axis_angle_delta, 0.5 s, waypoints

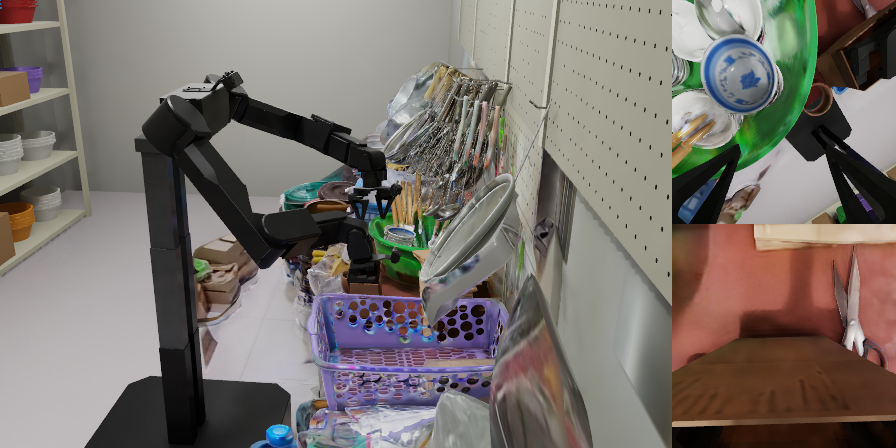R 483 -112 59, 20 -2 -98, -2 -100 1, 99. L 476 120 190, 3 -19 -98, -60 -79 14, 98. Camera 579 -1761 853, -11 93 -34, 99 11 0

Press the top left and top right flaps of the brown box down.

right position: -0.4 0.5 -0.5; rotation: 0.66 0.74 0.09 1.5; gripper: 10.0
left position: 0.0 0.0 0.0; gripper: 10.0
